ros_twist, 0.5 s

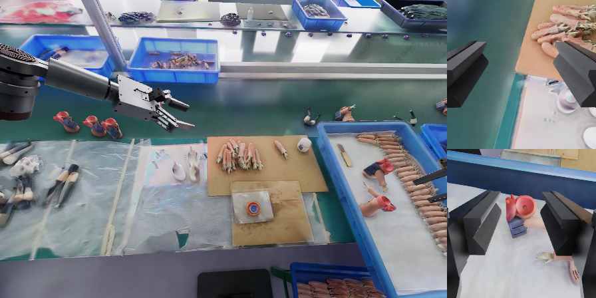R 330 -411 155, -12 67 -74, 99 17 -1, 34. L 581 185 148, 24 -70 -67, -96 -24 -9, 57. Camera 205 115 563, 53 -6 -85, -5 -100 4

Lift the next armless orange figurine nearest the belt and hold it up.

right_twist: {linear: {x: 0.000, y: 0.000, z: 0.000}, angular: {x: 0.00, y: 0.00, z: 0.00}}
right_gripper: {position: 0.034}
left_twist: {linear: {x: 0.112, y: 0.576, z: -0.145}, angular: {x: 0.14, y: 0.28, z: 1.09}}
left_gripper: {position: 0.058}
